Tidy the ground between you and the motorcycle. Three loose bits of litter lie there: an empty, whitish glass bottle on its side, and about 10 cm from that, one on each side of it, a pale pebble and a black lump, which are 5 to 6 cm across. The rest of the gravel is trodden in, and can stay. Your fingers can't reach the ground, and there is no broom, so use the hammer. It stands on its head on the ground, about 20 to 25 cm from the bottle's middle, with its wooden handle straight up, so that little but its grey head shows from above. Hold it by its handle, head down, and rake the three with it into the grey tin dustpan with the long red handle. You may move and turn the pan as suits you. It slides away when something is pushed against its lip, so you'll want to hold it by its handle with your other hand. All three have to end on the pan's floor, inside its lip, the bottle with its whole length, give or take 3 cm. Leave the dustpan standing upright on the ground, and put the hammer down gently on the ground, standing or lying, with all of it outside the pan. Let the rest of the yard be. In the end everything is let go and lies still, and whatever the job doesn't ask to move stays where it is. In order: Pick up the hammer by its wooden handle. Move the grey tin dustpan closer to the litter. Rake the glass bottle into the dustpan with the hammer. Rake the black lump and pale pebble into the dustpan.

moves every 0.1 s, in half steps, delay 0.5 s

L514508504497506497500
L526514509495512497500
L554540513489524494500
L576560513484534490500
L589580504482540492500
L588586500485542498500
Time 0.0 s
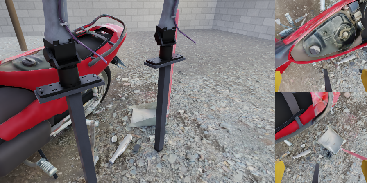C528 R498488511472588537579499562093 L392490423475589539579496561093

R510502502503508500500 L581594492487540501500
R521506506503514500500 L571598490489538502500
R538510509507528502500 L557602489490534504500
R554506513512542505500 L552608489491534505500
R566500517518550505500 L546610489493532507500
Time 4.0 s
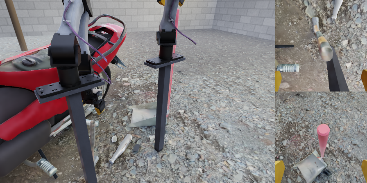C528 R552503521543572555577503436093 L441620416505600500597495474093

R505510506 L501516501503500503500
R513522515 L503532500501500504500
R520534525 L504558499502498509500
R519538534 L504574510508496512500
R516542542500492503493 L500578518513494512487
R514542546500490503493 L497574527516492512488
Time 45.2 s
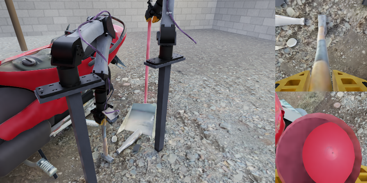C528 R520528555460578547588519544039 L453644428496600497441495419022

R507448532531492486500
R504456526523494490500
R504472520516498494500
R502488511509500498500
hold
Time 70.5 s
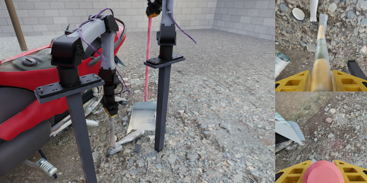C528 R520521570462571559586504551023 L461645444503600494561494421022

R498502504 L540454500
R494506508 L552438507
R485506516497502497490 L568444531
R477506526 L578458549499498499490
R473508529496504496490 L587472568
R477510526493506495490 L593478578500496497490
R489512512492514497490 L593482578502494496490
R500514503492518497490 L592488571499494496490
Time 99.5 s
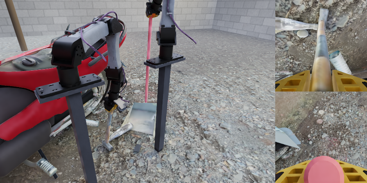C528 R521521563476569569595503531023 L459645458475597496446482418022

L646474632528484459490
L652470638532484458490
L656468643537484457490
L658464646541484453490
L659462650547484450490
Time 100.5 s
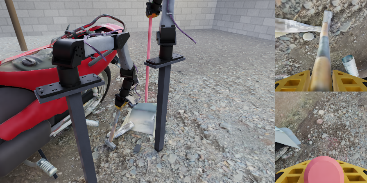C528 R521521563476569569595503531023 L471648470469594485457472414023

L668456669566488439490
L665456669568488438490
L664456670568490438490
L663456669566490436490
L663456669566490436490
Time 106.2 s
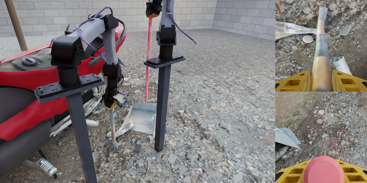C528 R521521563476569569595503531023 L458641458489599494448489415022

L494504502
L490506495
L491506490
L491506490
L491506490
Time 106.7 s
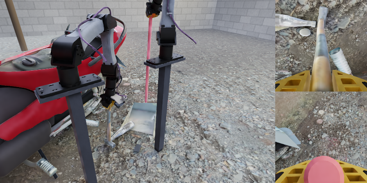C528 R521521563476569569595503531023 L455641461484599497448489415022

L491506490
L492506491
L492504491
L492504491
L492504491
L493504493
L496504496
L497504497
L500502497
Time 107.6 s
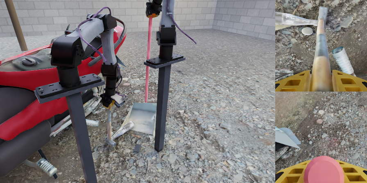C528 R521521563476569569595503531023 L455641461484599498448490415022

L500504497
L500504497
L500504497
L500502497
L500504497
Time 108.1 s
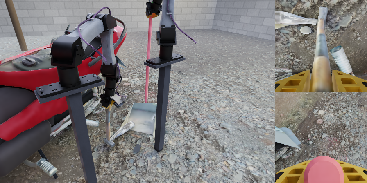C528 R521521563476569569595503531023 L454641461483598498449489415022

L500502497
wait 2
L515502505499502501490
L532500512499504499490
L550500523
L563496529497506497490
L573494534497506497490
L583492539499506493490
L589492549502502487490
L596490557505500482490
L601488566507500478490
L610488573510500475490
L618486582515498471490
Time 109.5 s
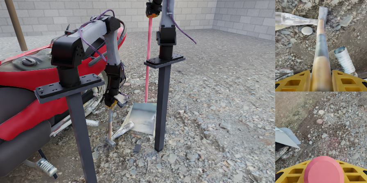C528 R521521563476569569595503531023 L459642464477597495448484416022

L625484587518498468490
L626480594522496465490
L630478604526496463490
L633474612531494459490
L639472620535494458490
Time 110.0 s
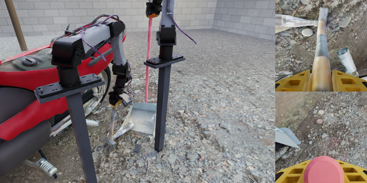C528 R521521563476569569595503531023 L464642467473596490451477416022

L644470629540494454490
L649468638545494452490
L651466644550494451490
L652464651554496449490
L655462657556496448490
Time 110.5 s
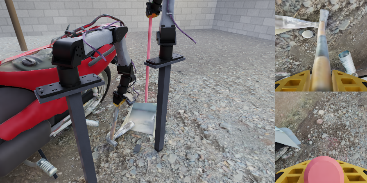C528 R521521563476569569595503531023 L468643469471595486457474414022

L656462664558498448490
L657460668561498448490
L660458671566500447490
L657458668566502447490
L654458668564504446490
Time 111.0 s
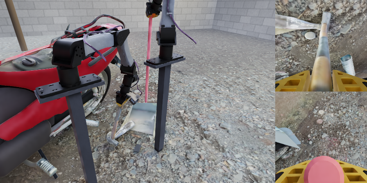C528 R521521563476569569595503531023 L473644471473595485463475410023

L650456669564506446490
L648456668564506446490
L648456668566508445490
L648456668566508445490
L644456666563508444490
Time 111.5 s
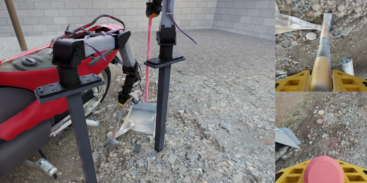C528 R521521563476569569595503531023 L474644472471595485468476409023

L640456667563508444490
L637456667563506444490
L637458667563506444490
L636458666563506444490
L636456666563508444490
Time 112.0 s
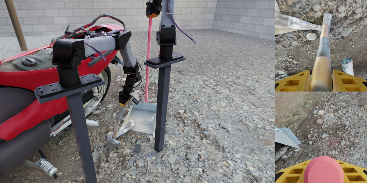C528 R521521563476569569595503531023 L476644472471595485467476409023

L636458666563506444490
L636458666561506446490
L636458666561506446490
L636458666561506446490
L634458664563508447490
L632460661563508447490
L625462656561508448490
L619462656561508451490
L614462656560506453490
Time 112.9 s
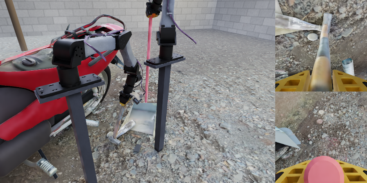C528 R521521563476569569595503531023 L477644473473595486468477408023

L612462657561506454490
L608460655559508455490
L607460657561508457490
L605460655561508457490
L605460655561508457490
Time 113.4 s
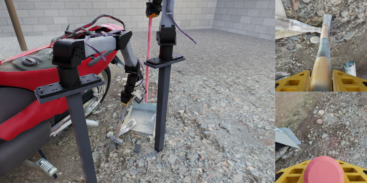C528 R521521563476569569595503531023 L479644473476596486467478408023

L605462655561508457490
L605462655561508457490
L605462655561508457490
L605460655561508457490
L605462655561508457490
L605462655561508457490
L500500500500500500490
hold
L504500504
L507500507
L505498517502506490490
L501496526502510485490
L499494538501516477490
L500490548502518472490
L503486551505516472490
L512480553509514474490
L521474554513512475490
L526468557516512475490
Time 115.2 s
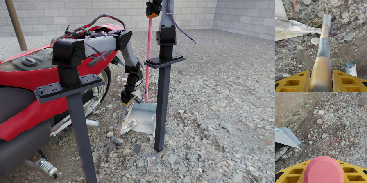C528 R521521563476569569595503531023 L479644473477596485465478409023

L533466562518510476490
L541462568521508473490
L551460575524506470490
L557458580527504468490
L564456588530504468490
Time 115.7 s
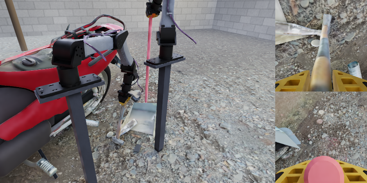C528 R521521563476569569595503531023 L476644474482597482459476412023

L568456592532502467490
L568454595532502467490
L568454595532502467490
L568454595532502467490
L568454595532502467490
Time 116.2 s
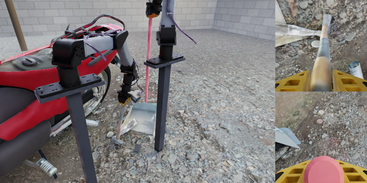C528 R521521563476569569595503531023 L476645474483597482457476413023

L568454595532502467490
L567454593532502467490
L565454592532502467490
L564456590530502468490
L558460590531502472490
L551464588533502476490
L544468586531502481490
L539472583531502483490
L532476578531502486490
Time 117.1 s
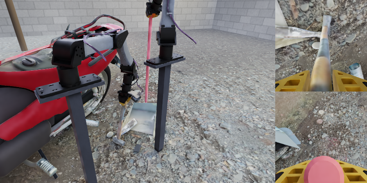C528 R521521563476569569595503531023 L478644474487597482457478413023

L528480577530502489490
L522482574530502492490
L521486572529502493490
L517488570529500493490
L516488569529500493490
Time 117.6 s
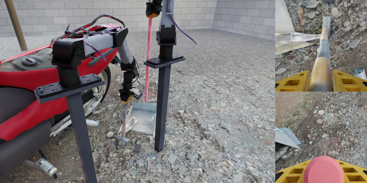C528 R521521563476569569595503531023 L482642476493598482456481412023

L516488569529500493490
L517488568529500493490
L517488568529500493490
L517488568529500493490
L517488568529500493490
L516490566527500495490
L512494559526500496490
L501502534515500502490
L482512497501498510490
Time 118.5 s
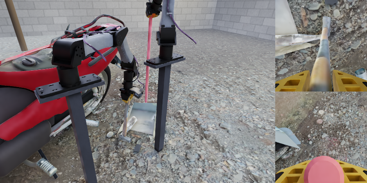C528 R521521563476569569595503531023 L483641477495598483455482412023

L465528467488498516490
L455536443479496519490
L452540430473496518490
L454542426472496520490
L500500500500500500490
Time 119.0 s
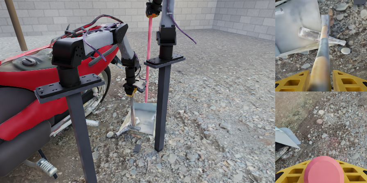C528 R521521563476569569595503531023 L491635493506600505453507412023

L500500500
hold
hold
L507484496497498503490
L513466497494496505490
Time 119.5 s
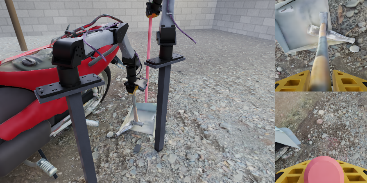C528 R521521563476569569595503531023 L491634495505600508453509412023

L509452486490494509490
L506438479487492512490
L491444457485494508490
L480446441486496505490
L468450427486498505490
L463460426487500503490
L463472426487502501490
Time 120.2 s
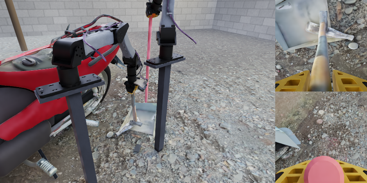C528 R521521563476569569595503531023 L490634495500600508453507412022

L459478432490504501490
L456478438492504499490
L454476442493504501490
L458478449493504504490
L463482455493506504490
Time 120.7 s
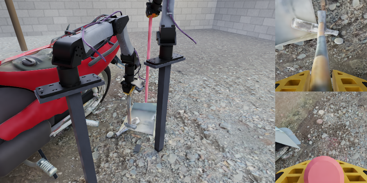C528 R521521563476569569595503531023 L483630482494600501453498412022

L464490457490506504490
L463496452488506505490
L462500448484504506490
L458502441483504507490
L456504435480506510490
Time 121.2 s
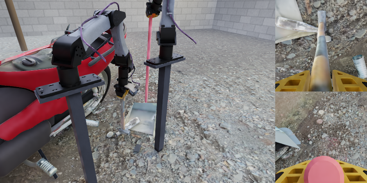C528 R521521563476569569595503531023 L474631473491600501452496413022

L453508429478506511490
L463504434480504510490
L473502439478502509490
L479500443480502507490
L484498445481502506490
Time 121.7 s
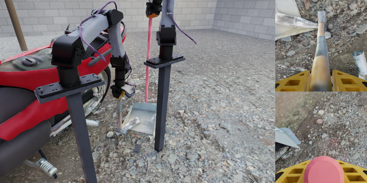C528 R521521563476569569595503531023 L469632472491600503450498414022

L486498445480502504490
L485498444480500504490
L486498445480500504490
L487498450481500506490
L490496461483500505490
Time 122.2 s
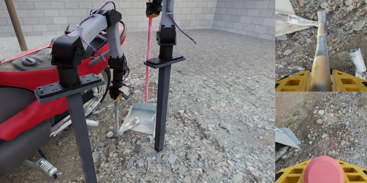C528 R521521563476569569595503531023 L466633471488599503448496414022

L493494471487500503490
L496494480491500502490
L498496486493500501490
L499500490
L499502493
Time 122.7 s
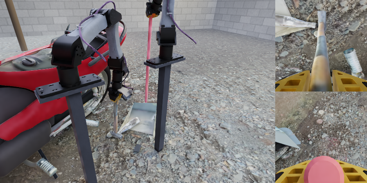C528 R521521563476569569595503531023 L465633466487599499448492415022

L499504490
L499504493
L499504493
L500504494
L500504497
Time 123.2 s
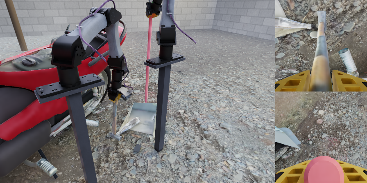C528 R521521563476569569595503531023 L465632465486599496448490415022

hold
hold
hold
hold
L499504499
L499504496
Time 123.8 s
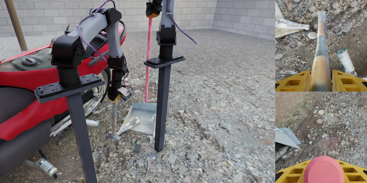C528 R521521563476569569595503531023 L464632464486599494448488415022

L498504494
L498504494
L494514502
L489524512497502500490
L485534522
